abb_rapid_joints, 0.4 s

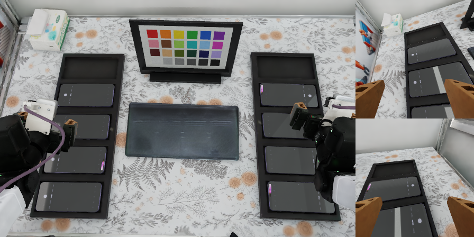R joints -5 85 20 41 6 3, 375 -353 101, 90 -17 -40, -19 -98 -1, 98. L joints 9 63 25 4 5 21, 329 342 124, 83 4 -56, -10 -97 -22, 89. Camera -6 -3 863, 42 3 -91, 2 -100 -2
T_ROB_R: MoveAbsJ [-4.6,84.6,20.2,41.2,5.9,2.8], vmax, fine, tool0;
T_ROB_R: g_MoveTo 98.0;
T_ROB_L: MoveAbsJ [9.2,63.0,24.7,4.4,5.3,20.6], vmax, fine, tool0;
T_ROB_L: g_MoveTo 89.4;

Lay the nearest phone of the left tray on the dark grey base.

T_ROB_L: MoveAbsJ [13.5,58.1,34.0,-25.4,14.8,45.5], vmax, fine, tool0;
T_ROB_L: g_MoveTo 88.4;
